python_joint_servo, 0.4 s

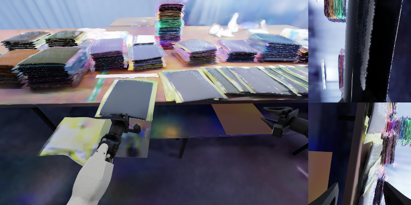R joints 19 -48 -24 110 32 24 33, 551 -459 67, 85 40 -34, 31 15 94, 54. L joints -6 22 -8 -114 -69 4 13, 608 212 23, 98 -21 1, 0 -1 -100, 9. Torso joints -374. Base. Head 0 44. Camera 158 56 513, 73 1 -68, 0 -100 -2
right.servo_j([0.338, -0.845, -0.419, 1.923, 0.559, 0.425, 0.567])
right.gripper.move(0.054)
left.servo_j([-0.111, 0.389, -0.131, -1.997, -1.207, 0.071, 0.228])
left.gripper.move(0.009)
torso.move(-0.374)
base.move(0.000, 0.000, 0.000)
head.move(0.000, 0.765)

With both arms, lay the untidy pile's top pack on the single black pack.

left.servo_j([-0.072, 0.405, -0.126, -2.047, -1.178, 0.092, 0.428])
left.gripper.move(0.034)
